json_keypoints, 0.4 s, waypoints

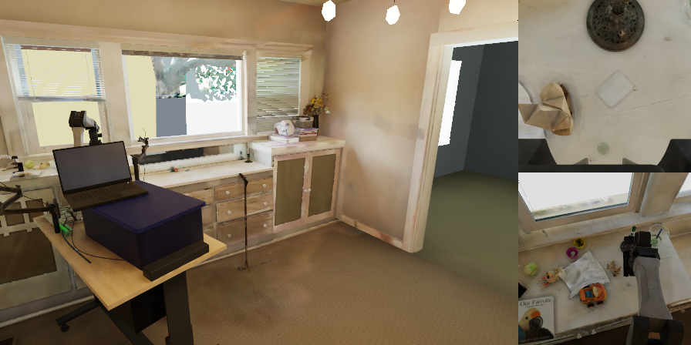R 304 -225 84, 28 -13 -95, -50 -86 -3, 38. Camera -2247 705 617, 64 -72 -27, -75 -67 0
{"arm": {"points": [270.4, -209.4, 197.7, 318.3, -200.4, 84.3, 289.0, -250.5, 82.8]}}

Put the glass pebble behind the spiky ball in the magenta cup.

{"arm": {"points": [264.0, -196.9, 179.2, 303.6, -189.4, 62.6, 268.7, -235.7, 62.2]}}
